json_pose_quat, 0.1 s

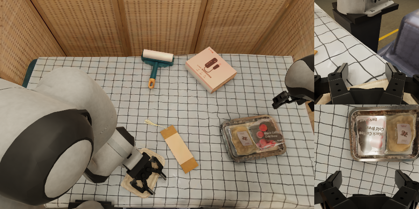R 428 -448 211, -1 -2 -100, -22 98 -1, 85. L 143 1 21, -52 -67 -53, -80 61 1, 59. Camera 117 2 839, 41 2 -91, 5 -100 0
{"right": {"position": [0.428, -0.448, 0.211], "rotation": [0.004, 0.110, -0.994, 0.007], "gripper": 0.085}, "left": {"position": [0.143, 0.001, 0.021], "rotation": [0.438, 0.390, -0.782, 0.212], "gripper": 0.059}}

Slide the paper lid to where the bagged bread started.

{"right": {"position": [0.428, -0.446, 0.213], "rotation": [0.002, 0.109, -0.994, 0.003]}, "left": {"position": [0.144, 0.001, 0.020], "rotation": [0.434, 0.390, -0.783, 0.215], "gripper": 0.060}}
